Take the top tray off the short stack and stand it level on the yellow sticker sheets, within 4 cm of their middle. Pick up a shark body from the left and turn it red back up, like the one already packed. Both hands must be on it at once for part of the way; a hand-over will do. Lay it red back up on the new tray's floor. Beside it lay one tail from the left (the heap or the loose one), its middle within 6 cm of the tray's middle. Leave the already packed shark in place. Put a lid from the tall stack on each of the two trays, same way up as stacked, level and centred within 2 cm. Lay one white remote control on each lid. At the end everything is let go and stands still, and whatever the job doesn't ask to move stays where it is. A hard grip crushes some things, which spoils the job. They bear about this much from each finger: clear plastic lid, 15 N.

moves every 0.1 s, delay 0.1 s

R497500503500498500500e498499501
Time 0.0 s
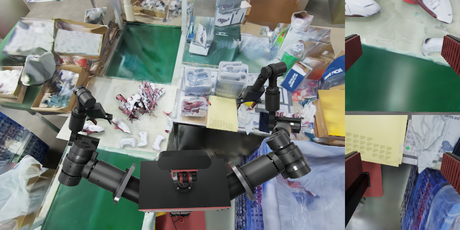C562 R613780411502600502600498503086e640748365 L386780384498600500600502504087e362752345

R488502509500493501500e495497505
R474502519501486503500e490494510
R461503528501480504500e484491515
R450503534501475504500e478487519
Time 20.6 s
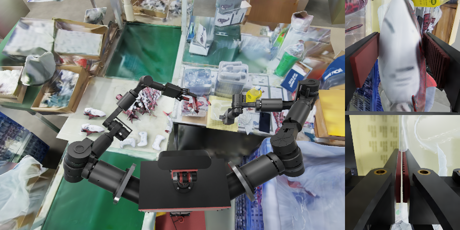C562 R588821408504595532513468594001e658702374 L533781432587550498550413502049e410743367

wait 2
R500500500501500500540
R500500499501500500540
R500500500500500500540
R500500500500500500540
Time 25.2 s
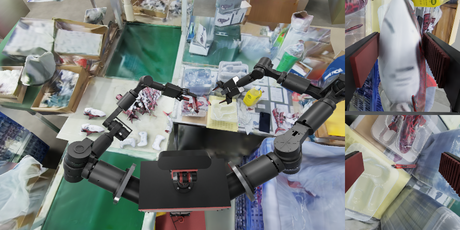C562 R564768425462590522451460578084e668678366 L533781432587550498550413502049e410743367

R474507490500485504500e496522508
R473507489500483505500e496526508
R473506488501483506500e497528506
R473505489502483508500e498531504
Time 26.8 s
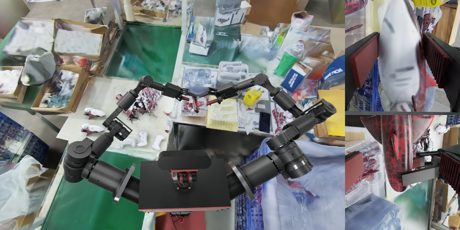C562 R543768420420560503441420509084e670723359 L533781432587550498550413502049e410743367

R506500504504500503500e503510491
R504500503e502505494
R502500501e500502498
hold
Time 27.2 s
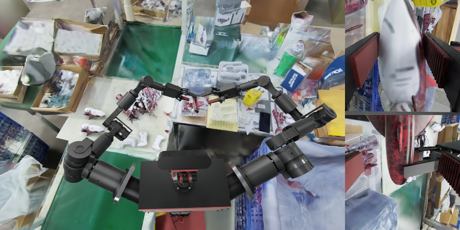C562 R545768422418557505443418507084e671726356 L533781432587550498550413502049e410743367

hold
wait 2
R495504500500499501500
R491508500
R489510501
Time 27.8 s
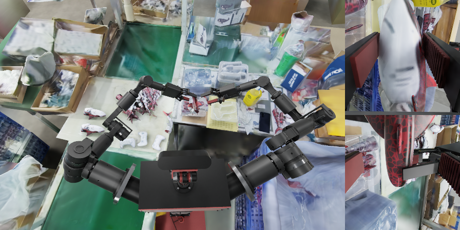C562 R544770421418557503444418506084e670728357 L533781432587550498550413502049e410743367

R489510501500499500500
R493506500
R493505500e490512501
R492506501e489515501
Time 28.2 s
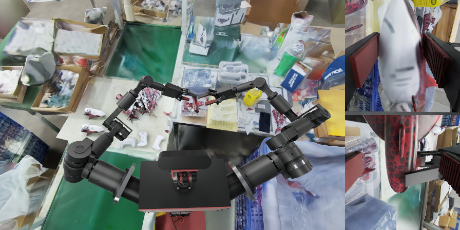C562 R540773421418557503443418505084e666731358 L533781432587550498550413502049e410743367

R490507500
R491506500499499501500
R494505500
R494504501
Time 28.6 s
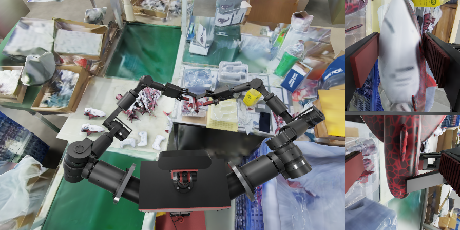C562 R537776421417556502444417506084e663735358 L533781432587550498550413502049e410743367

R493504500
R494504500
R495504500
R495504501e493509499
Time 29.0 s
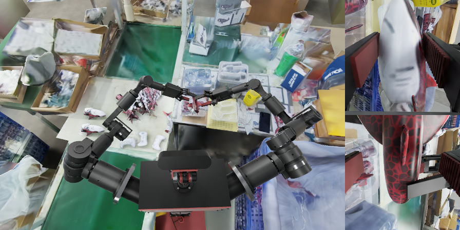C562 R535777421417556502444417506084e661737358 L533781432587550498550413502049e410743367

R495503501e493509499
R495502500
R496502500
R497502500
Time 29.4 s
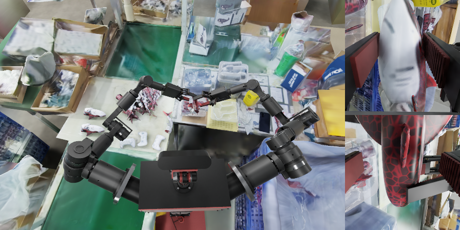C562 R533778421417556502444417505084e659739358 L533781432587550498550413502049e410743367

R497502500
R497502500
R498502500
R498502501
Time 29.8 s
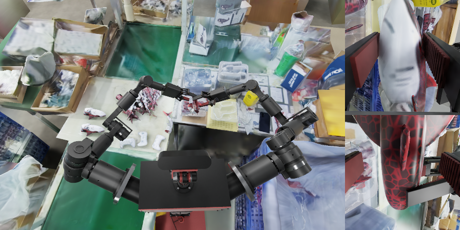C562 R532779421417556502444417505084e658740359 L533781432587550498550413502049e410743367

R498502500e495506499
R498501500e495507498
R498501501
R498502500
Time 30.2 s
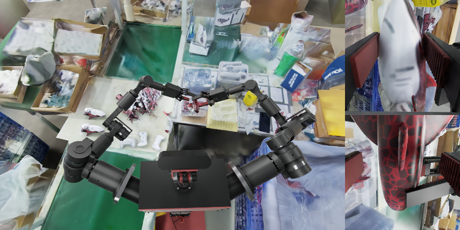C562 R531779422417556502444417505084e657741358 L533781432587550498550413502049e410743367

R498502500
R498501500
R498501500
R498502500
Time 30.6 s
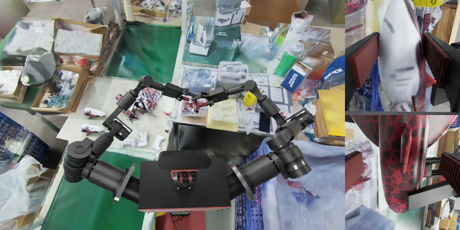C562 R530780421417556502444417505084e656742358 L533781432587550498550413502049e410743367

R498502500
hold
hold
hold
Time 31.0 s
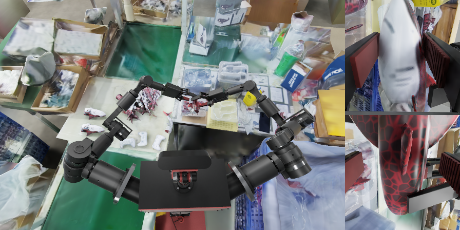C562 R530781421417556502444417505084e656742358 L533781432587550498550413502049e410743367

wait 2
R500500500500500500493
R500500500500500500493
R500500500500500500486
R500500500500500500486
R500500500500500500486
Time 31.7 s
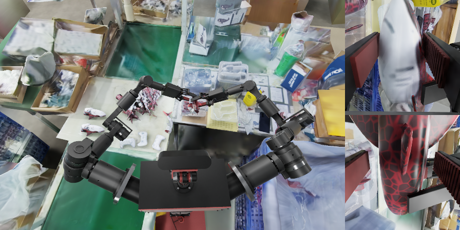C562 R530781421417556502444417505067e656742358 L533781432587550498550413502049e410743367

R500500500500500500486
R499499500500500500486
R500500500500500500486
R500500500500500500493
